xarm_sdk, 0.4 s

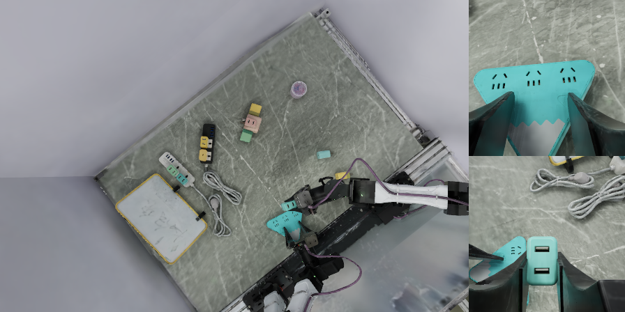R 235 56 207, 26 90 -35, 96 -28 -2, 27. L 140 81 59, 93 -23 -30, -26 -96 -5, 58. Camera 408 153 1347, 6 -5 -100, -61 -79 0
right.set_servo_cartesian([234.5, 56.0, 207.3, -177.2, -69.6, 71.1])
right.set_gripper_position(246)
left.set_servo_cartesian([139.6, 80.6, 59.1, -170.0, -72.3, -24.6])
left.set_gripper_position(530)

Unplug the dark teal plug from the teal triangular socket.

right.set_servo_cartesian([221.3, -98.1, 150.1, -172.4, -34.2, 60.7])
right.set_gripper_position(109)
left.set_servo_cartesian([140.4, 80.0, 56.9, -167.4, -72.1, -27.3])
left.set_gripper_position(536)
